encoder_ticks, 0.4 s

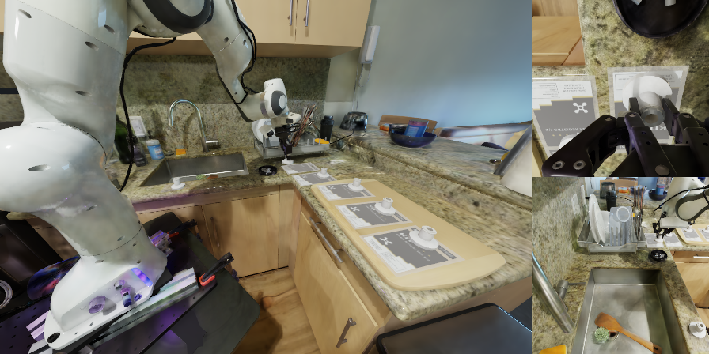R joints -16 27 19 -106 -24 141 52, 688 -6 251, 20 -12 -97, 59 81 2, 26. Camera 41 -440 534, 66 60 -46, 66 -75 -2
1863,2352,2261,838,1773,3654,2645,26

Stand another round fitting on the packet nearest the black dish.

1869,2491,2251,1080,1776,3539,2565,0
